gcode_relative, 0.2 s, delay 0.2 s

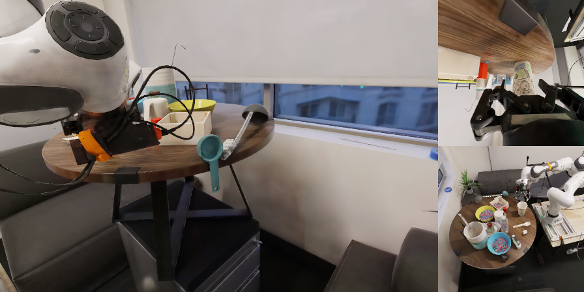R 345 -64 78, 35 78 -51, -92 39 -3, 88. Camera 95 -598 223, 73 57 -37, 60 -80 -6

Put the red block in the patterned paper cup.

G91 G1 X32.2 Y-8.5 Z8.0 A-9.8 B3.5 C1.3 S45.6
